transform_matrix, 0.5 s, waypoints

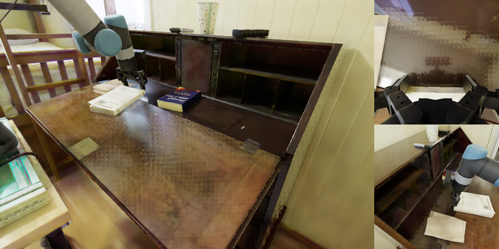R 531 91 17, 22 9 -97, 33 -94 -1, 84. Camera 70 -665 294, 65 59 -47, 68 -73 2
matrix: 0.917 0.330 0.225 0.531 0.319 -0.944 0.085 0.091 0.240 -0.006 -0.971 0.017; gripper: 0.084

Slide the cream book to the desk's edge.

matrix: 0.925 0.324 0.200 0.500 0.316 -0.946 0.072 0.077 0.212 -0.003 -0.977 0.018; gripper: 0.085
